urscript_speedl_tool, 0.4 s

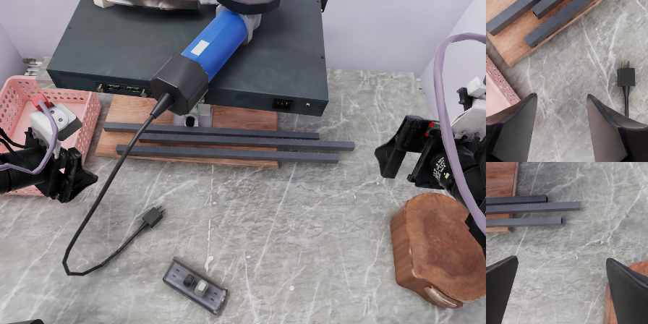R 305 462 304, -5 48 88, 99 13 -2, 88. L -268 552 308, 51 58 64, 77 2 -63, 53. Camera 700, 5 86 51, 100 -6 0

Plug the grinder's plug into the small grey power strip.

speedl(in_tool([0.000, 0.000, 0.000, 0.00, 0.00, 0.00]), a=5) # right
rq_move(0) # right
speedl(in_tool([-0.069, 0.056, 0.095, 0.00, -0.01, 0.02]), a=5) # left
rq_move(104) # left
